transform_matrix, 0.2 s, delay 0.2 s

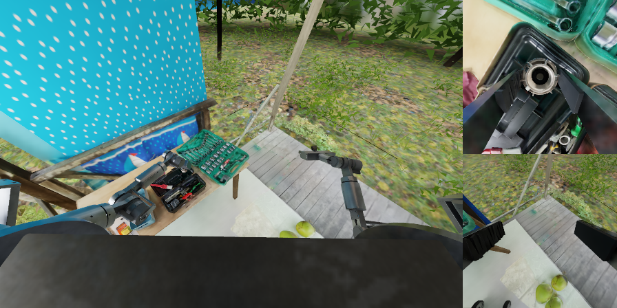R 713 -513 270, 74 -1 -67, 2 -100 2, 96. L 677 376 101, 30 -2 -96, -15 -99 -3, 47. Base. Camera 62 -2 1079, 61 1 -79, 1 -100 0
right matrix: 0.668 0.015 0.744 0.713 0.029 -1.000 -0.005 -0.513 0.744 0.025 -0.668 0.270; gripper: 0.096
left matrix: 0.943 -0.155 0.295 0.677 -0.155 -0.988 -0.021 0.376 0.295 -0.026 -0.955 0.101; gripper: 0.047
base: 0.000 0.000 0.000

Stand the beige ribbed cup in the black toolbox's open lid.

left matrix: 0.943 -0.155 0.295 0.677 -0.155 -0.988 -0.022 0.375 0.295 -0.026 -0.955 0.082; gripper: 0.041
